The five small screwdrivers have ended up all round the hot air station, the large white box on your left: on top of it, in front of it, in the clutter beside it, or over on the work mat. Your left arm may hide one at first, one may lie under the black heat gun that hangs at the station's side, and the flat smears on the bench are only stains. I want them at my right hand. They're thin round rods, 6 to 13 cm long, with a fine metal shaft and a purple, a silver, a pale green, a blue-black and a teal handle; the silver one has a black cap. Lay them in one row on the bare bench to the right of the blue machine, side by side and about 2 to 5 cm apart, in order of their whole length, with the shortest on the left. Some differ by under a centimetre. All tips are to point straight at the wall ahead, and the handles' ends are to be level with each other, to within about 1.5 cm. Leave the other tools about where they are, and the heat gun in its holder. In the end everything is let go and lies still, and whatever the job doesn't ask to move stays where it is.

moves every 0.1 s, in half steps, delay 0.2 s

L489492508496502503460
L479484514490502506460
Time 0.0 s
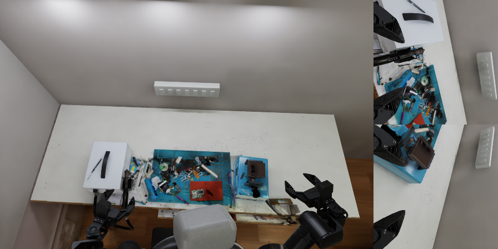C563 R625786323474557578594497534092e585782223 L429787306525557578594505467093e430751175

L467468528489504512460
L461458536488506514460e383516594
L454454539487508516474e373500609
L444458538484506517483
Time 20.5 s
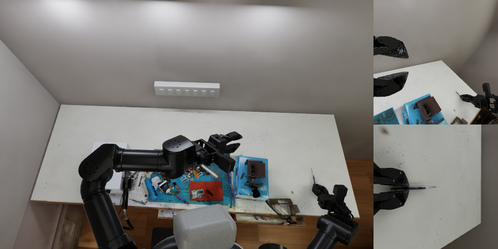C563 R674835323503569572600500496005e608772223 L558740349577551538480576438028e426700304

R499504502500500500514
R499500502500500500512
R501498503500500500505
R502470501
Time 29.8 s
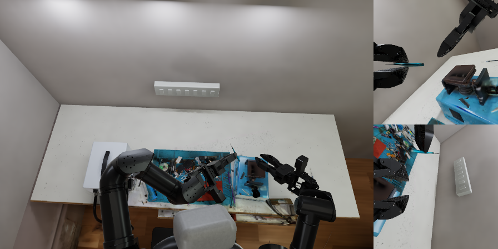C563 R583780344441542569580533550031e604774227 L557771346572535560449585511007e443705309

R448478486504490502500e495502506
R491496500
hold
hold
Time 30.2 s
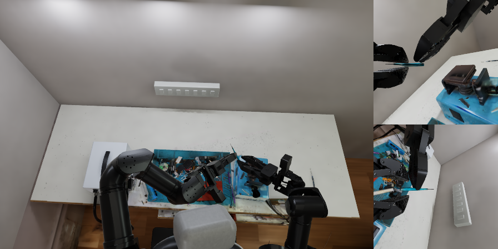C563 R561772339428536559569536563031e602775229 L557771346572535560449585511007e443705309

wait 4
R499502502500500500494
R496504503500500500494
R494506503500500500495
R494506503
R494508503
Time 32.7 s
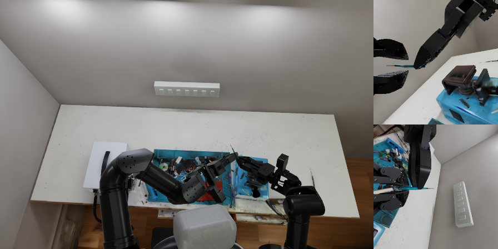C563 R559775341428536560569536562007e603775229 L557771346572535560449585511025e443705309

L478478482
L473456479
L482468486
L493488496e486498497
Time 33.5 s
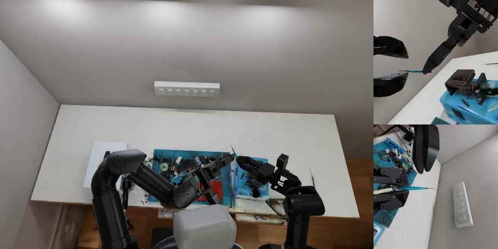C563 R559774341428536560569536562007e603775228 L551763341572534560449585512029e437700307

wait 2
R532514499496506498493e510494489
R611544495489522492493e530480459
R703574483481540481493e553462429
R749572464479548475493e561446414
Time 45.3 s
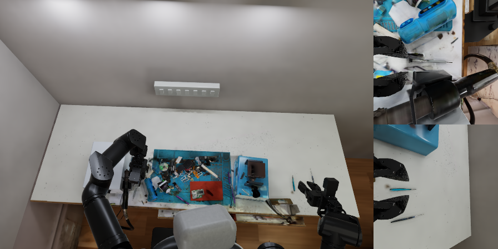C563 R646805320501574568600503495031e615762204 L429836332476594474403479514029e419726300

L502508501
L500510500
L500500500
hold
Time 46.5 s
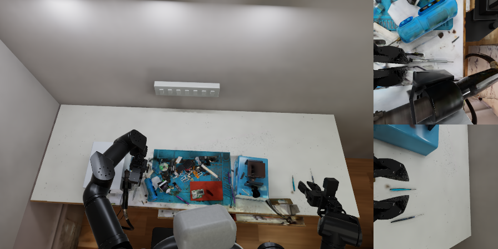C563 R646805320501574568600503495031e615762204 L429837332476594474403479515001e420727300

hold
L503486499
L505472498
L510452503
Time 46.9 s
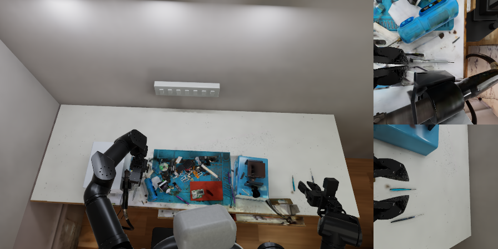C563 R646805320501574568600503495031e615762204 L429837332476593474403479514000e420727300

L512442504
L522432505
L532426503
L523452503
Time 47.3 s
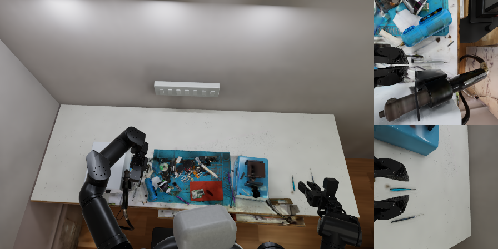C563 R646805320501574568600503495031e615762204 L432828331476593473403479514000e417722300

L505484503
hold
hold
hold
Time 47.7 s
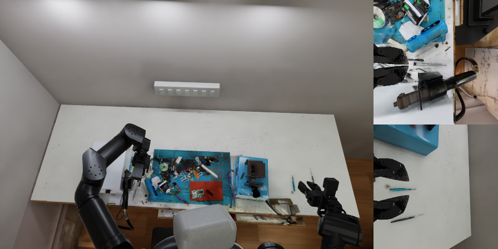C563 R646805320501574568600503495031e615762204 L435820332476593474403479515000e415717299

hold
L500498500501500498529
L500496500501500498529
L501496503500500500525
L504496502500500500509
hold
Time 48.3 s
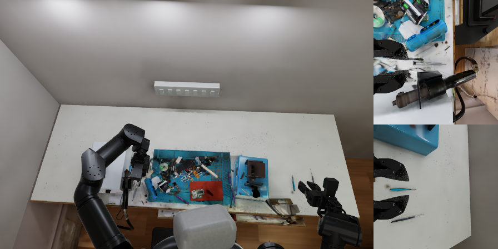C563 R646805320501574568600503495031e615762204 L435820331476594474403479515024e415717299

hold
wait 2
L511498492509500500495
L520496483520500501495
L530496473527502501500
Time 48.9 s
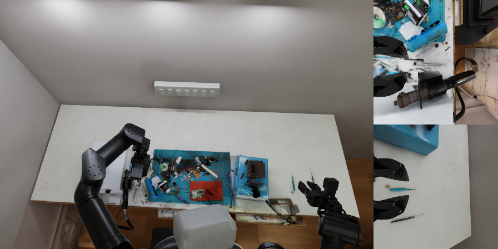C563 R646805320501574568600503495031e615762204 L435820332476594475403479514028e413717298

L532496469530500500500
L530498464532500499500
L525500466532502499500
L520504461530502500500
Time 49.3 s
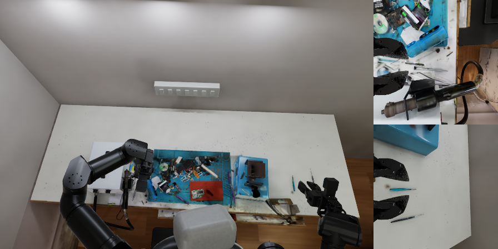C563 R646805320501574568600503495031e615762204 L439819328474596494404474508025e402715290

L513508462530500500500
L507514461531500501500
L502518458529500501500
L496522455527500501500
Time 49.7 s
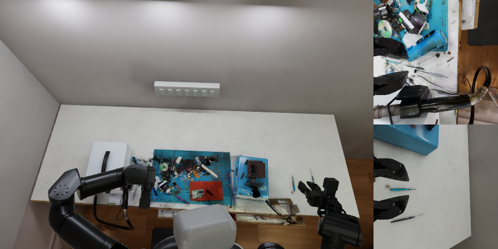C563 R646805320501574568600503495031e615762204 L442820324473594518404472501025e393717280

L490524459529498501500
L484526458524498501500
L485526460518500500500
L485520469515498501500
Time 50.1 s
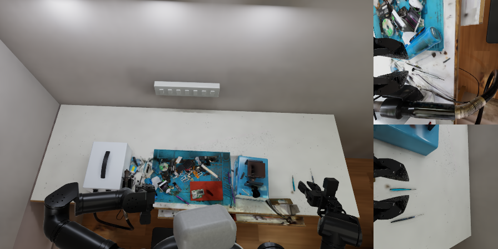C563 R646805320501574568600503495031e615762204 L441823318471587540404471494025e388722271

L490516477509498500500
L491514482506500501500
L492510489507500499500
L491510486504500500500
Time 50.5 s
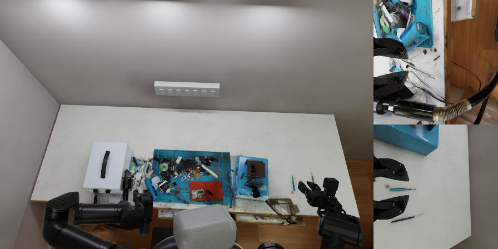C563 R646805320501574568600503495031e615762204 L438826314471582549405472490025e386726267

L492510489504500500500
L493510492506500501500
L490510493506500501500
L491510491
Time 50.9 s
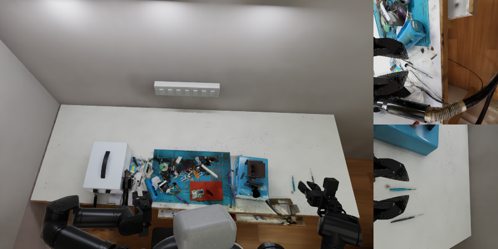C563 R646805320501574568600503495031e615762204 L437827313471580553405473489025e386727265

L494506495
hold
hold
hold
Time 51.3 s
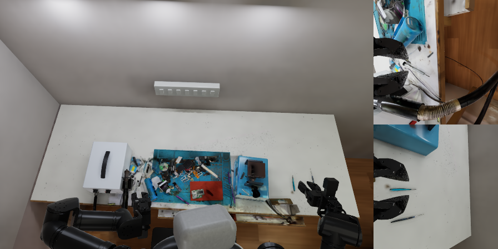C563 R646805320501574568600503495031e615762204 L436828311470578554405472488025e385728264

L496504503
L495508504
L494508503
L495508502
L495510502
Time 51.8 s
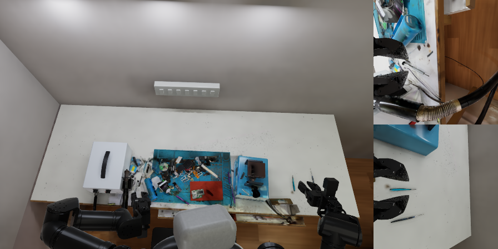C563 R646805320501574568600503495031e615762204 L435829312470578555405472488025e385728264

L495508502
L496506503
L496508503
L495510504
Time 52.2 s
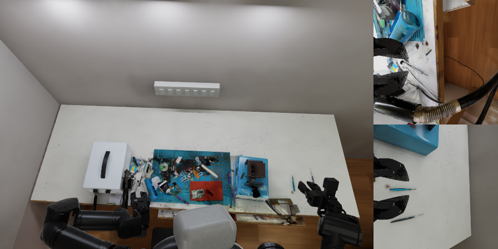C563 R646805320501574568600503495031e615762204 L434830313470578555405472488025e385728264

L495510504
L495508504
L497506501
L497506501
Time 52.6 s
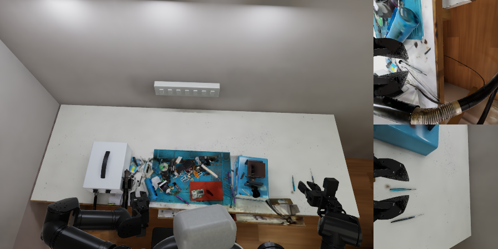C563 R646805320501574568600503495031e615762204 L433832313470578555405472488025e385728264

L496508503
L494510503
L494510503
L495510502
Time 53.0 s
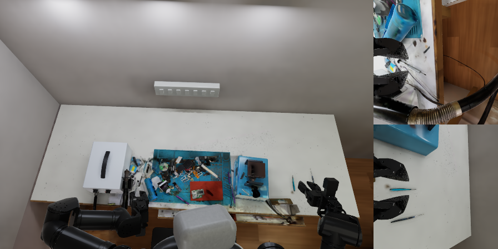C563 R646805320501574568600503495031e615762204 L432833314470578555405472488025e385728264

L497506501
L497506501
L496508503
L496508503
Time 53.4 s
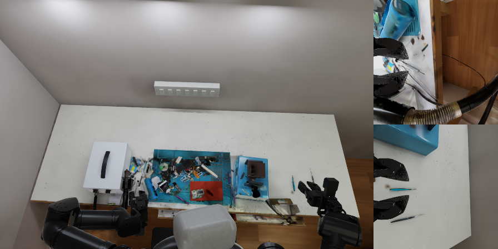C563 R646805320501574568600503495031e615762204 L431835315470578555405472488025e386729264

L497508501
L496508503
L497506501
L496506503
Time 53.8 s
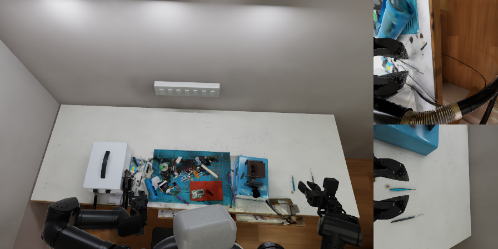C563 R646805320501574568600503495031e615762204 L430836315470578555405472488025e386729264

L496510503
L496510500
L500500500500500500500
L500500500
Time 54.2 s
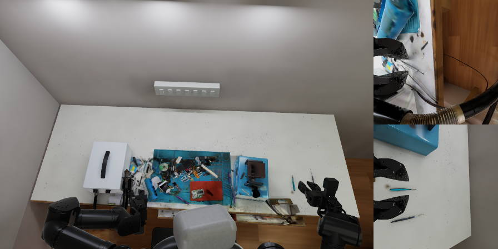C563 R646805320501574568600503495031e615762204 L430836317471578555405473488024e386729264

L500498500
hold
hold
hold
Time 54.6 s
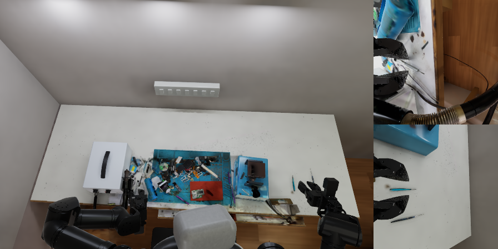C563 R646805320501574568600503495031e615762204 L429836317471578555405473488024e386729264

hold
L500502500500500500477
L500506500499500502477
L498506499499500502484
L499506497500500500495
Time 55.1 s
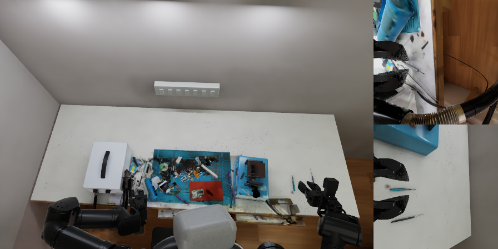C563 R646805320501574568600503495031e615762204 L429836317470578555405473488012e386729264

L497506496500500500495
L497506496498500499495
L497506496
L497506496
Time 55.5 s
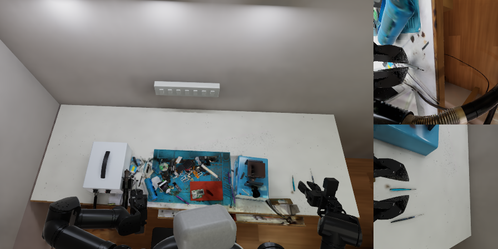C563 R646805320501574568600503495031e615762204 L430836317470578556405473487006e386729265

L506494489
L516482483
L530462477
L540448476
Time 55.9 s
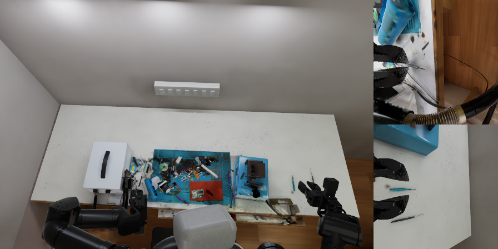C563 R646805320501574568600503495031e615762204 L430835316470578555405473487003e386729264

L542438477
L500500500
L500500500
L495494493
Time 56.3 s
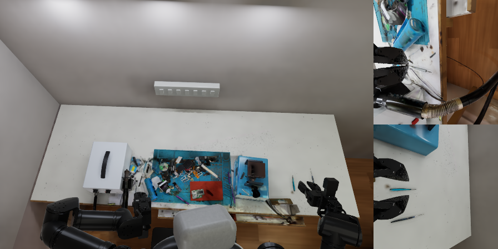C563 R646805320501574568600503495031e615762204 L437827312471578555404473488000e385728264

L512490495
hold
hold
L496504503504494497523
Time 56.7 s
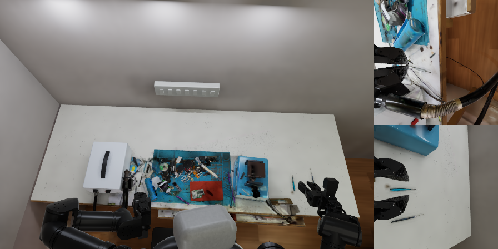C563 R646805320501574568600503495031e615762204 L436827311471578555405473488000e385728263

L491508504507486495523
L487514502508484493520
L490516502506486492508
L490516502506486492500
L491514504509486491500
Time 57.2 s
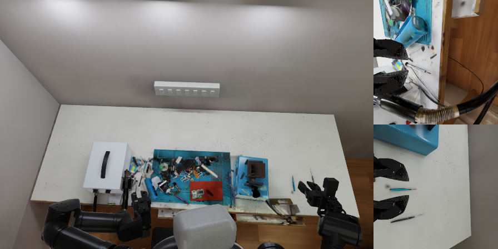C563 R646805320501574568600503495031e615762204 L435828312469577556405478478022e386729264

L488520505505492496500
L484528505
L485526508
L486522506
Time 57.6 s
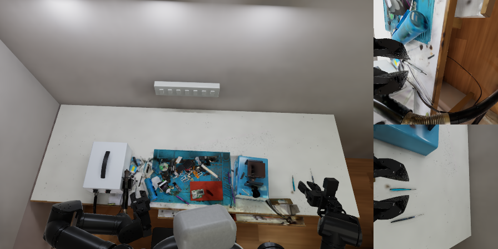C563 R646805320501574568600503495031e615762204 L433831313468576557406483470023e386732264

L491518504
L491514504
L494512503
L495508502
